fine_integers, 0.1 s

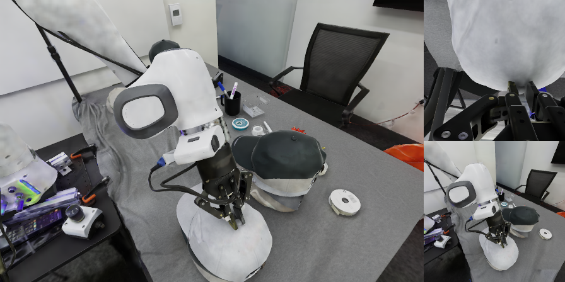R 410 -557 201, -4 -52 -85, 100 -2 -3, 17. Camera 265 -715 617, 40 63 -67, 81 -58 -6
41019,-55719,20114,19308,19116,-5791,1659

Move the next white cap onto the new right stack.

41423,-55039,29373,19455,19279,-5823,27
